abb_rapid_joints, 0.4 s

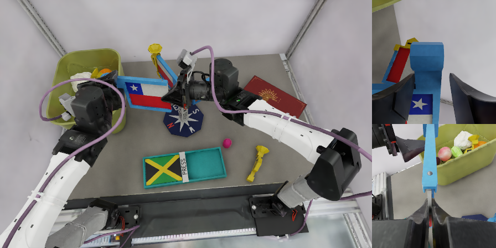R joints 38 94 75 9 -36 9, 327 76 301, 27 95 -13, 92 -30 -27, 4. L joints -19 62 56 -12 -26 -99, 375 225 329, 95 14 -28, 27 6 96, 56. Camera -33 32 816, 45 -3 -89, -7 -100 -1
T_ROB_R: MoveAbsJ [37.9,93.9,75.2,9.3,-35.7,9.1], vmax, fine, tool0;
T_ROB_R: g_MoveTo 3.8;
T_ROB_L: MoveAbsJ [-19.2,61.6,56.0,-11.6,-26.2,-99.2], vmax, fine, tool0;
T_ROB_L: g_MoveTo 55.8;

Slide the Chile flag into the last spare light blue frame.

T_ROB_R: MoveAbsJ [37.8,93.1,74.8,10.0,-35.8,8.5], vmax, fine, tool0;
T_ROB_R: g_MoveTo 0.0;
T_ROB_L: MoveAbsJ [-23.4,56.6,55.8,-18.1,-30.9,-98.5], vmax, fine, tool0;
T_ROB_L: g_MoveTo 56.3;
